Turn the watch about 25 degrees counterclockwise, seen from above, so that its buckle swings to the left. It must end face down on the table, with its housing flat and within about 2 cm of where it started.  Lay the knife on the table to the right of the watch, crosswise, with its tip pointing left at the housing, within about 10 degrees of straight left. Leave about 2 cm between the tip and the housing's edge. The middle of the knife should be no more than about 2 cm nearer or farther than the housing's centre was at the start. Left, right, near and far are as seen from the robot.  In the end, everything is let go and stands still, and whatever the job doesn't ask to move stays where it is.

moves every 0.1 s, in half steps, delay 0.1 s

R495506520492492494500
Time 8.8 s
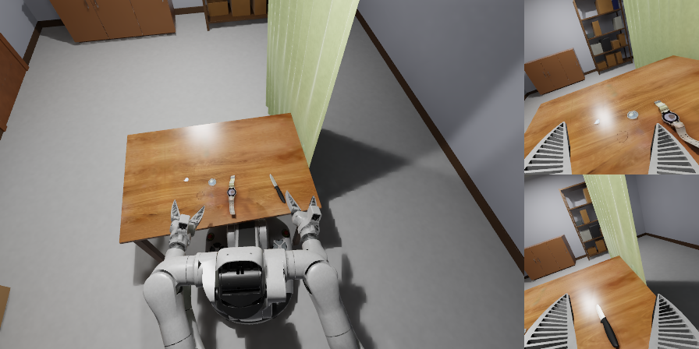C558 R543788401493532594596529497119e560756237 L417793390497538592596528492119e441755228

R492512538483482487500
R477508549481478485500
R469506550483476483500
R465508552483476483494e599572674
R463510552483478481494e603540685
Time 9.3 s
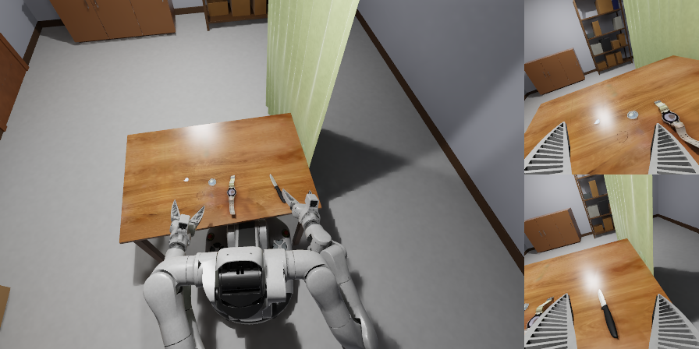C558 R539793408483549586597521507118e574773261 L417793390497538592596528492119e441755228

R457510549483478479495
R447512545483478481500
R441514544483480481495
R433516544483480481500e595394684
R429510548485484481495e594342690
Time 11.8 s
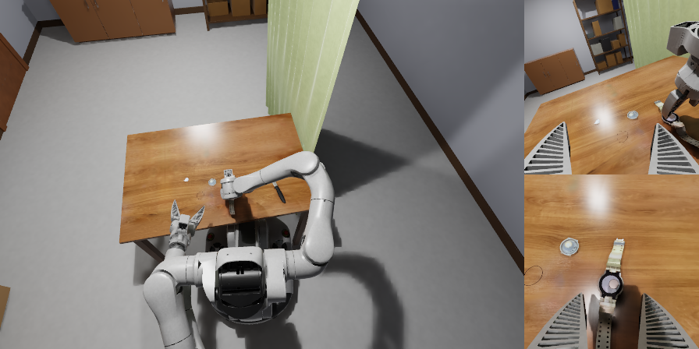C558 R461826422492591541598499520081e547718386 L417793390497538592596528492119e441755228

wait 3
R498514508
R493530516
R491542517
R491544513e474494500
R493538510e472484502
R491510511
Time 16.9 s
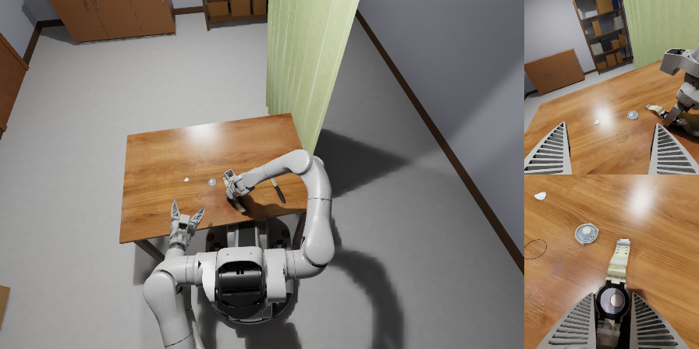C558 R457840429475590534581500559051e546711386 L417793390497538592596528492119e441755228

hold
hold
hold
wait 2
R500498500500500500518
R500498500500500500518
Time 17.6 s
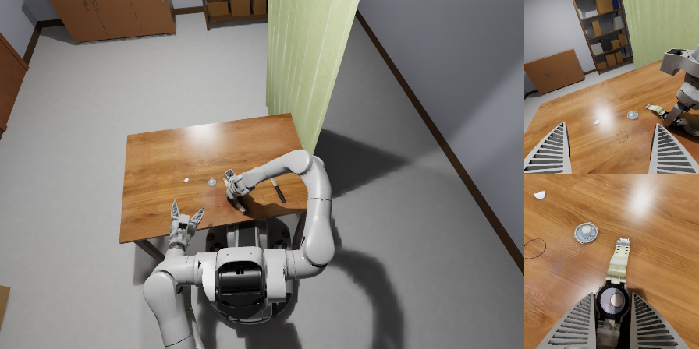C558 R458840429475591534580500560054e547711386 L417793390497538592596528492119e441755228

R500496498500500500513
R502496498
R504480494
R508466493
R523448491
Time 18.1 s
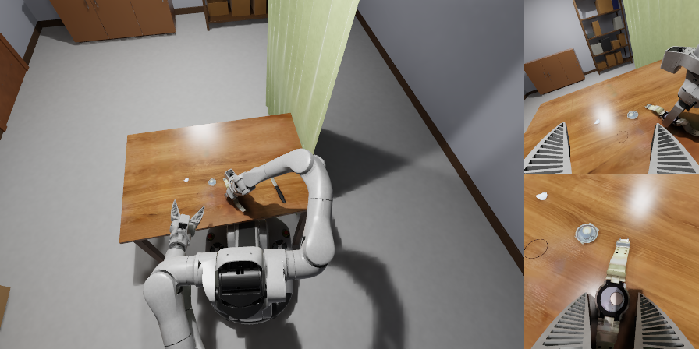C558 R459838428475591534580500560068e548709385 L417793390497538592596528492119e441755228

R535438490498502498500
R564440494492508496500
R584446495488512493500e565468482
R602462498488512493500e578482477
R606476497490510495500
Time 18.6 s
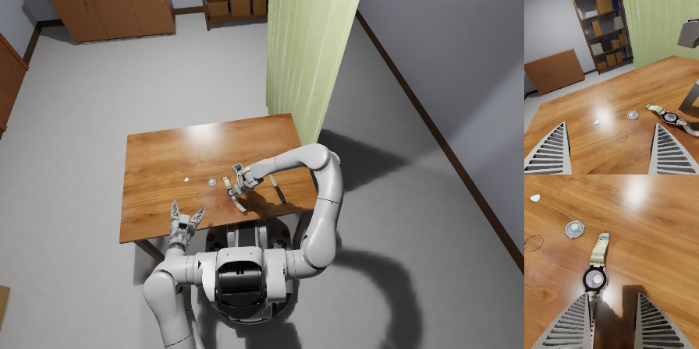C558 R475825426480594529583500555068e561699381 L417793390497538592596528492119e441755228

R612488499490510495496
R606492501492510496500
R606496503492508496494e568508468
R606500501492508496500e568516466
R604508500490510495495
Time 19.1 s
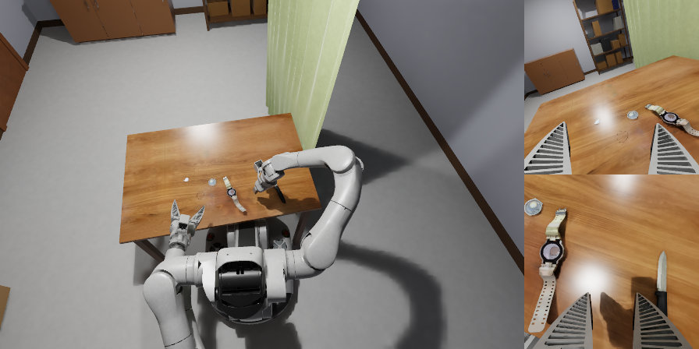C558 R503824426487596523587500549061e576698375 L417793390497538592596528492119e441755228

R602514500490510495500
R584512503492508496500
R570514502492508496500e529520484
R548518503492508498500e514522495
R534524500492508498500
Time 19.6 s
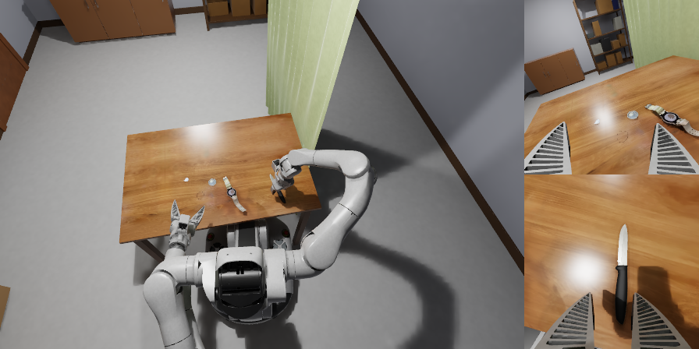C558 R523828426492598516590500543057e584700370 L417793390497538592596528492119e441755228

R516516497496504498500
R502508494
R498504494
R498504496
R498504496
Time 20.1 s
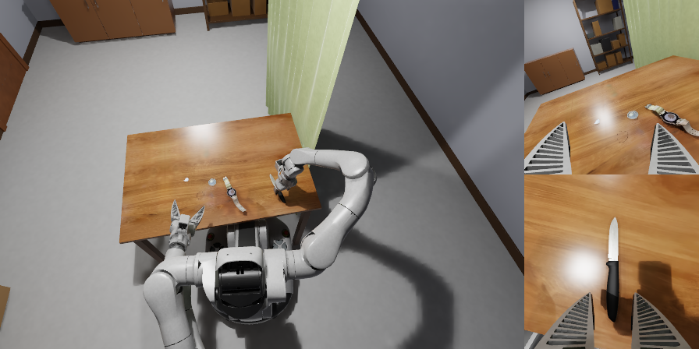C558 R525829426493599515591500542057e585702370 L417793390497538592596528492119e441755228

R498504496
hold
hold
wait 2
R500512504
R500524506
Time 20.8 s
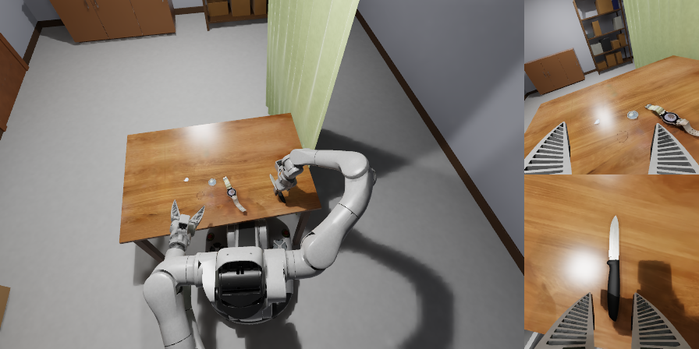C558 R525830426494599515591500541057e585702370 L417793390497538592596528492119e441755228

R498532508
R498530506
R498526506
R498514506
R496512506
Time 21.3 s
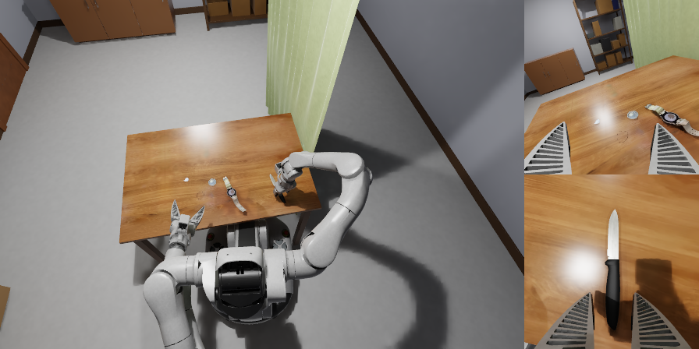C558 R525837426494599514591500541057e583706372 L417793390497538592596528492119e441755228

R496510508
R496510506
R496508506
R496506506
R496506508
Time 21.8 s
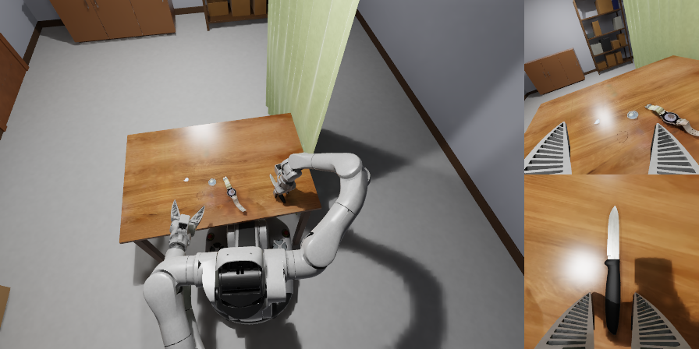C558 R525840426494599514591500541057e582707373 L417793390497538592596528492119e441755228

R496508508
R496506508
R496502506500500500495
R496498506500500500495
R496498504500500502490e504508498
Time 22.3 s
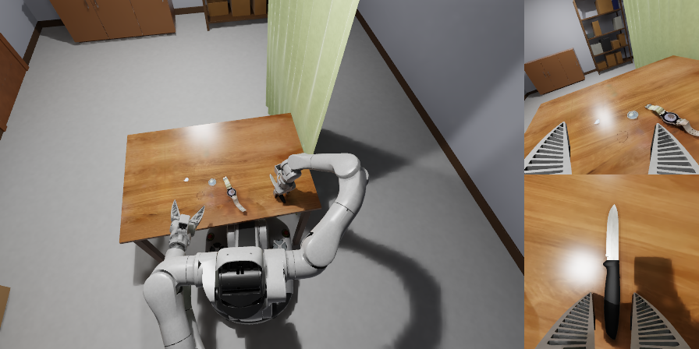C558 R525842427494599514591499541052e582709373 L417793390497538592596528492119e441755228

R496498502500498502490e506508496
R504500500500498500490
R500498502500500500490
R500498502500500500490
R498498502500500500490
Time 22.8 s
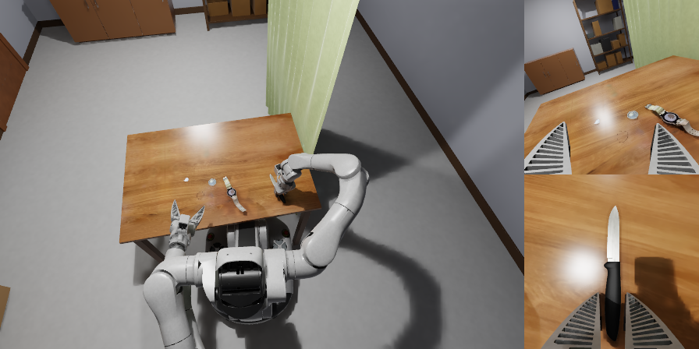C558 R525841428494599514591500541030e582709373 L417793390497538592596528492119e441755228

R498498500500500500490
R500500500500500500490
R500500498500500500490
R500500498500500500495
R500500500500500500495
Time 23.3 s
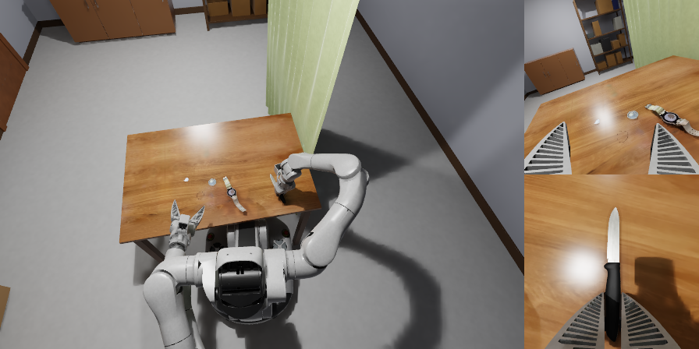C558 R525841428494599514591500541021e582709373 L417793390497538592596528492119e441755228

R500500500500500500495
R500500500500500500505
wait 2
R498486500
R496474500
R488466503500478500500
R482466505502456500500
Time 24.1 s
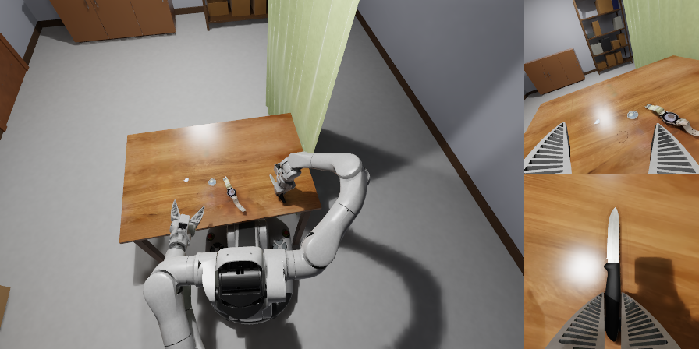C558 R524838427493599514589500546021e582708373 L417793390497538592596528492119e441755228

R474472504502446500500
R468478502500446500500
R464486502500446500500e479504515
R462490504500446500500e477508515
R464502496498446500500
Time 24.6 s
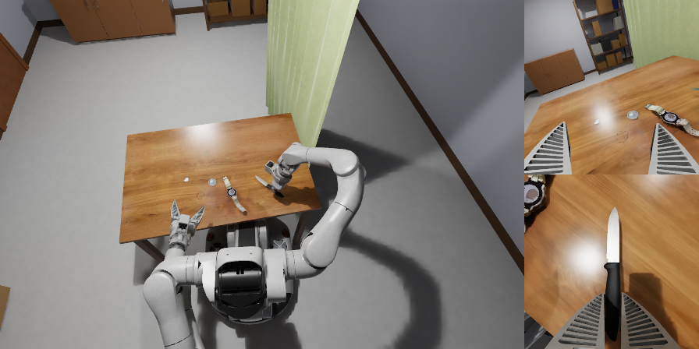C558 R515833428487599510557499582021e577705376 L417793390497538592596528492119e441755228

R462506496498446498500
R458508499500446500500
R464514500500446500500
R472518498500448500500
R476520499498452502500e485518509
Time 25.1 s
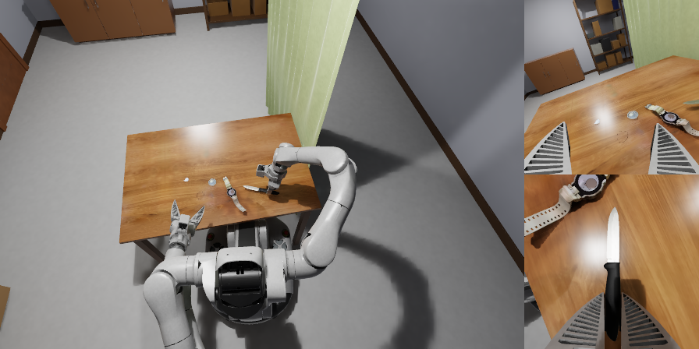C558 R507835428485599503513499599021e571706379 L417793390497538592596528492119e441755228

R484522497498472502500e494524506
R488524495498492502500
R494520496
R494514502
R496508504
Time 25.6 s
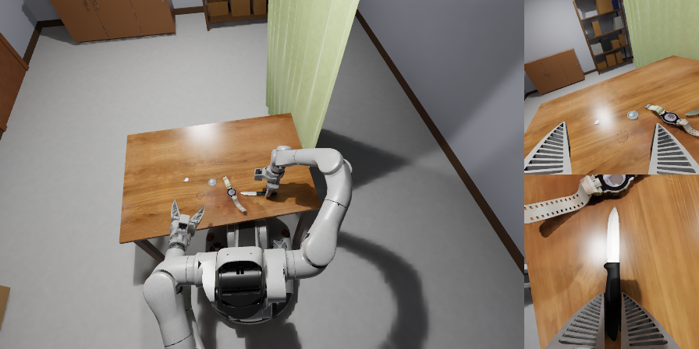C558 R506840427484599500501501600021e569709380 L417793390497538592596528492119e441755228

R496506504
R496502504
R496500502
R496500504
R496500502
hold
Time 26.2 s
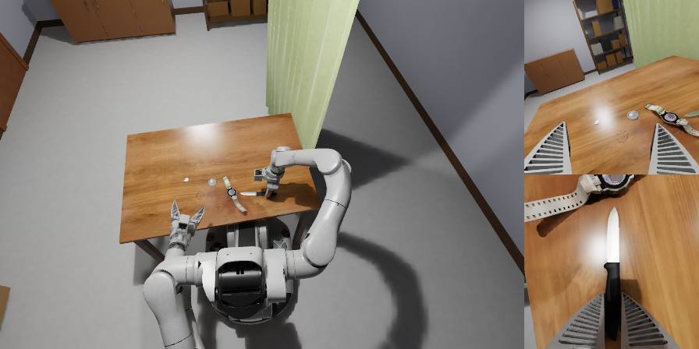C558 R505841428484599500501500600021e569710380 L417793390497538592596528492119e441755228

hold
hold
R500500500502500500535
R500500500500500500535
R502496500500500500522
R502494500
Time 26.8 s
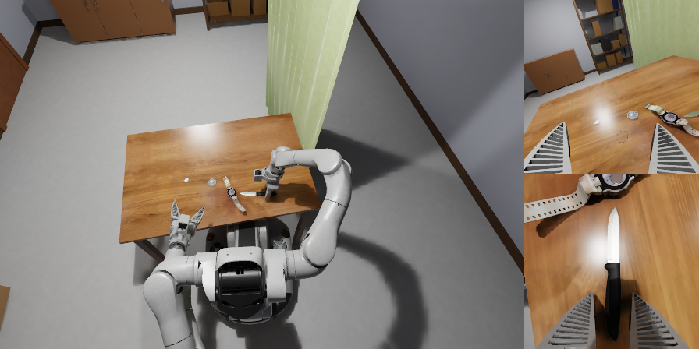C558 R505841428484599500501500600053e569709380 L417793390497538592596528492119e441755228

R504476500
R510460503
R520440501
R528428498
R536422498
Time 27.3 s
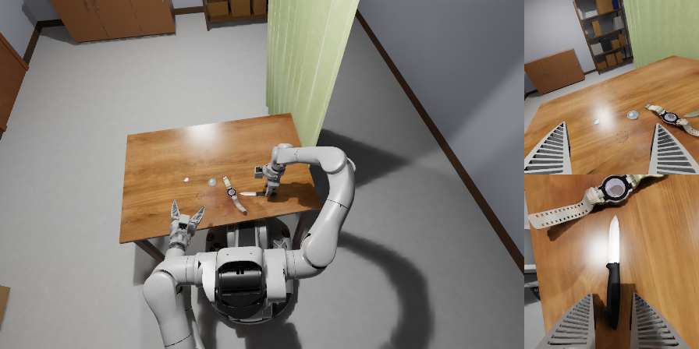C558 R506830427483599500500500600053e572704378 L417793390497538592596528492119e441755228

R540422498
R538436498e534472476
R532448500e529482478
R518474497
R510490501
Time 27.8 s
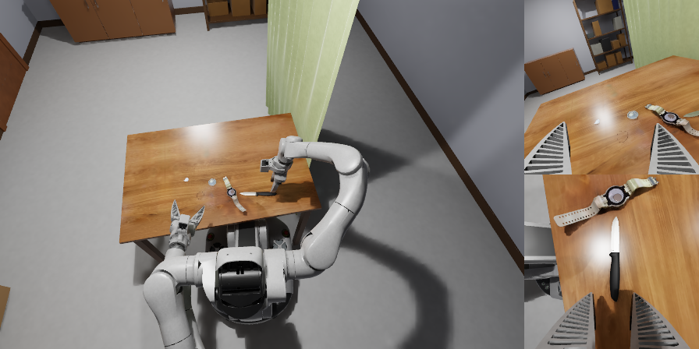C558 R513817427483599500500500600053e578697373 L417793390497538592596528492119e441755228

R506498498
R506500498
R506500498
R506500498
R504500498
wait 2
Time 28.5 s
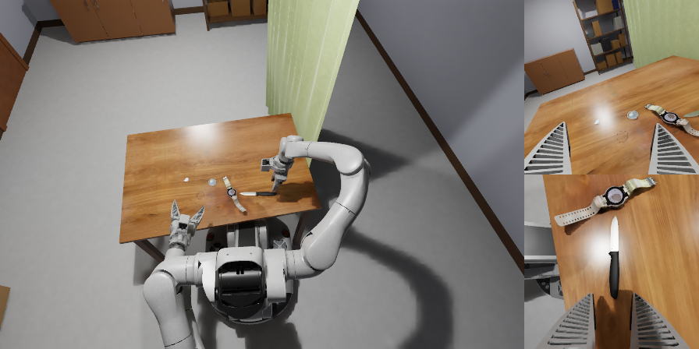C558 R513816427484599501500499600053e579696373 L417793390497538592596528492119e441755228

hold
hold
hold
hold
hold
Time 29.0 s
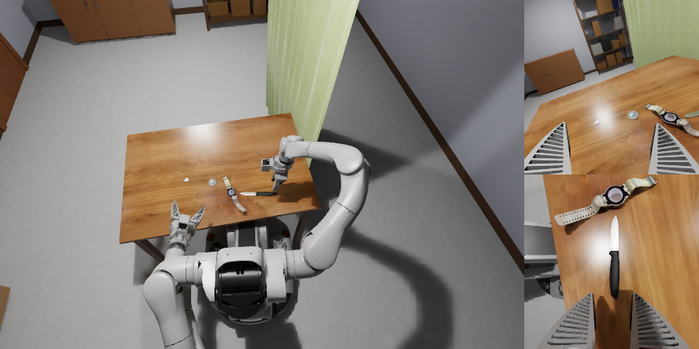C558 R514816427484599501500500600053e579696373 L417793390497538592596528492119e441755228

hold
hold
hold
hold
hold
